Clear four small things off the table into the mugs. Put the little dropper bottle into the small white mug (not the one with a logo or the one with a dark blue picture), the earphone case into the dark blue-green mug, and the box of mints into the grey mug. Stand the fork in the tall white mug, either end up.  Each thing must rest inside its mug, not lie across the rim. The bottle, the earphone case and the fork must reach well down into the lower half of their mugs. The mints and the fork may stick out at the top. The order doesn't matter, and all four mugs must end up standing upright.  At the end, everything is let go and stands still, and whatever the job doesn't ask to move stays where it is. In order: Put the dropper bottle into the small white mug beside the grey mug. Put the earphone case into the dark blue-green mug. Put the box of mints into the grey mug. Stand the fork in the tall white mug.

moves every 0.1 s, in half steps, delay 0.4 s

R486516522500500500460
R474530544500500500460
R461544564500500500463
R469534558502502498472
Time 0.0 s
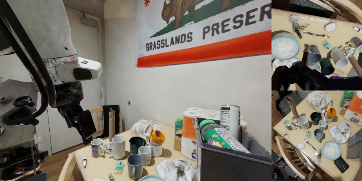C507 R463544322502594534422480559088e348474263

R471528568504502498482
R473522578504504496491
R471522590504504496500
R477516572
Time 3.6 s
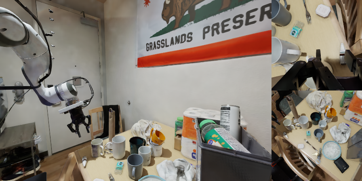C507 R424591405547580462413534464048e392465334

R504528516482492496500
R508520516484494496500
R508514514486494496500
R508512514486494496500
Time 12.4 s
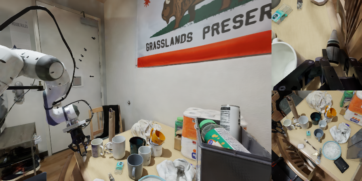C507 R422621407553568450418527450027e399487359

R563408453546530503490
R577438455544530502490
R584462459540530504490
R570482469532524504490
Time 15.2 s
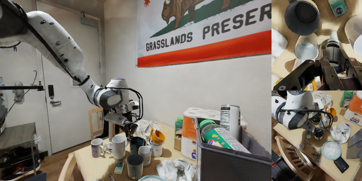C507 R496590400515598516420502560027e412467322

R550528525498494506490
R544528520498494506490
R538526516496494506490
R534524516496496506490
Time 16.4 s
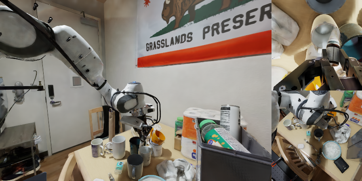C507 R515595404515597518421501561027e425475327

R508514510496496506490
R508514510498496506490
R508512510498496504490
R508508510
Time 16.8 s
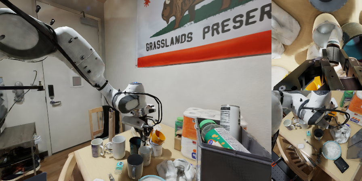C507 R516595404515597518421501561027e426476328

R506502508
R502498506
R498496502
R496496500
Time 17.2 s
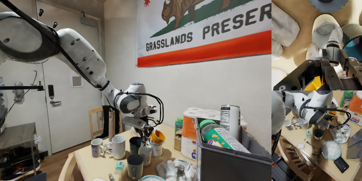C507 R517597405513598517420500560027e427478329

R496498498
R498498496
R498498496
R498498496
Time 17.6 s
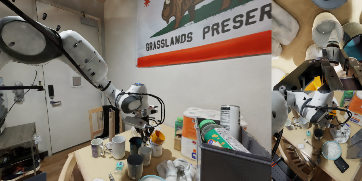C507 R518597406512598517419500559027e428479330

R496498498
R496498498
R496498498
R496498498
R496498498
R496498498
R496498498
R496498498
R496498498
R500506498
R504514500
R504534502
R506550502
R508566504
R514574506
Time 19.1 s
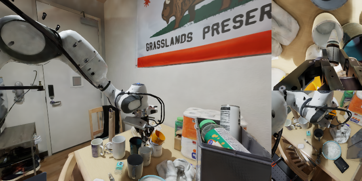C507 R517597406512598516419500559027e428479330

R516578510
R516574510
R516560512
R516550512
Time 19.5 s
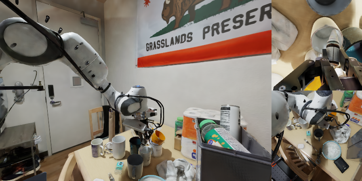C507 R516602405511598516419499559027e429480330

R518542512
R518538512
R520536512
R520536512
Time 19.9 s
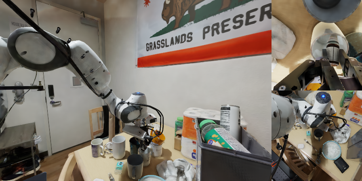C507 R516611404510598515420499560027e432483332

R520530512
R516528510
R514528510
R512526510
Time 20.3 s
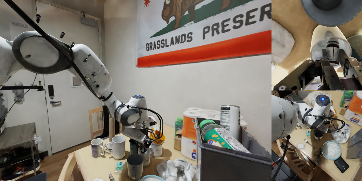C507 R516614404510598515420499560026e433485333

R512522510
R514520510
R514516508
R514516508
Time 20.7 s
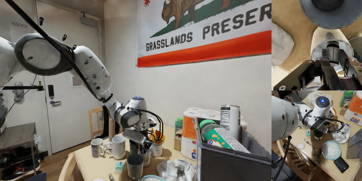C507 R515616404510598516420499560026e434486334

R514516508
R512514508
R510510506
R508504506
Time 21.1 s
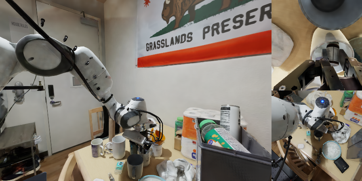C507 R515617404511598516420499560026e434487334

R508500506
R506498504
R504498502
hold
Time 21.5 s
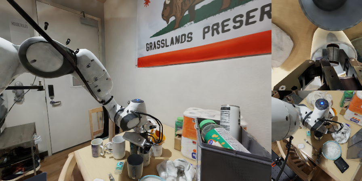C507 R516619405512598517420500559026e435488334

hold
hold
hold
R500500498500500500514
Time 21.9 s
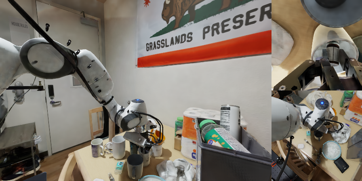C507 R517619405512598517419500559026e435488335

R500500498500500500508
R500500498500500500508
hold
hold
hold
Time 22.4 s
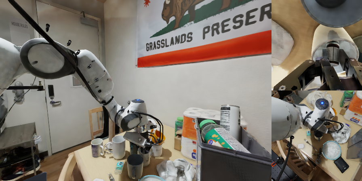C507 R517619405512598517420500559030e435488335

hold
hold
hold
hold
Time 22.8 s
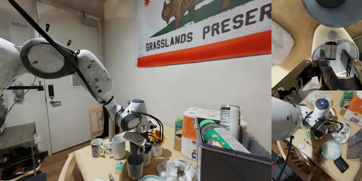C507 R517619405512598517420500559034e435488335

R498474498
R496450496
R482428486500508508500
R466412472500516514500
R442414455498530524500
R421424445500540530500
R401444437498544534500
R391458433498546534500
R411474447498534526500
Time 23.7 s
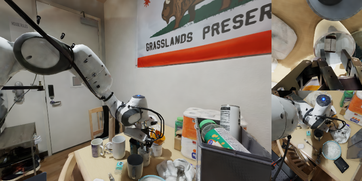C507 R518611404511598517421499562034e433485333

R409482447496536524500
R405490445496540526500
R418492455496532522500
R413494451496534524500
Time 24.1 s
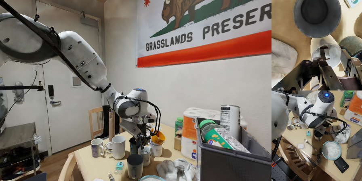C507 R509604397501599514435490575034e427478328

R407498449494540526500
R420496457496532522500
R416500455494534524500
R409502451492540526500
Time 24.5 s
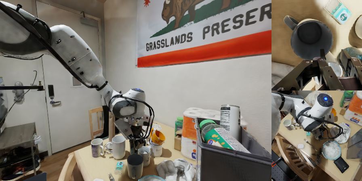C507 R500605391493599513448486584034e424474326

R422500461492532522500
R418504457492534522500
R412508455490538524500
R424502463492532520500
